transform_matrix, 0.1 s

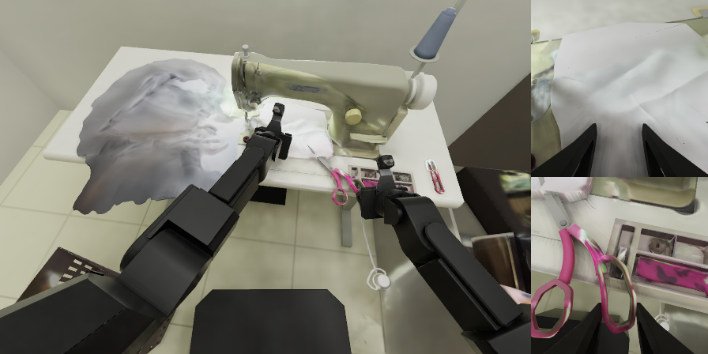R 480 -238 28, 59 8 -81, 10 -99 -2, 32. L 674 -16 17, 71 -26 -65, -34 -94 0, 46. Base. Camera 220 23 580, 50 0 -87, 0 -100 0
right matrix: 0.805 0.099 0.585 0.480 0.066 -0.995 0.078 -0.238 0.590 -0.024 -0.807 0.028; gripper: 0.032
left matrix: 0.617 -0.337 0.712 0.674 -0.219 -0.942 -0.255 -0.016 0.756 0.002 -0.654 0.017; gripper: 0.046
base: 0.000 0.000 0.000

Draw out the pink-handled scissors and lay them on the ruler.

right matrix: 0.763 0.279 0.583 0.477 0.203 -0.960 0.193 -0.244 0.614 -0.029 -0.789 0.036; gripper: 0.000
left matrix: 0.629 -0.331 0.704 0.672 -0.216 -0.944 -0.251 -0.015 0.747 0.006 -0.665 0.016
